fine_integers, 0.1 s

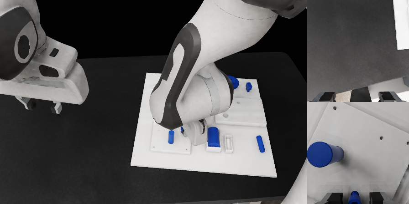R 434 -128 34, 0 0 -100, 96 27 0, 26. L 332 191 257, 0 0 -100, -26 -97 0, 43. Camera -121 3 710, 70 -6 -71, -8 -100 0
43444,-12819,3402,-18948,-25010,-37,2639,33231,19135,25709,-31117,4151,29,4253

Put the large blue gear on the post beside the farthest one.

43126,-12905,5096,-18984,-25033,-67,2646,33238,19134,25727,-31125,4149,55,4326
